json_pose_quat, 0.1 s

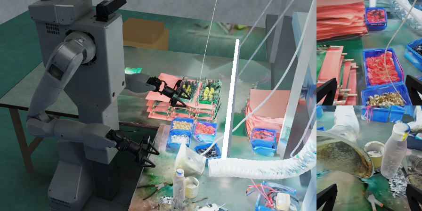R 435 -255 172, 89 12 -43, 13 -99 0, 89. L 451 241 197, 93 -1 -36, 0 -100 1, 90. Camera 881 -1455 1362, -28 78 -56, 94 34 0
{"right": {"position": [0.435, -0.255, 0.172], "rotation": [0.033, -0.845, -0.056, -0.531], "gripper": 0.089}, "left": {"position": [0.451, 0.241, 0.197], "rotation": [0.006, 0.825, 0.001, 0.565], "gripper": 0.090}}

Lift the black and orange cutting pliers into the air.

{"right": {"position": [0.429, -0.274, 0.150], "rotation": [0.053, -0.857, -0.122, -0.498]}, "left": {"position": [0.450, 0.239, 0.196], "gripper": 0.089}}
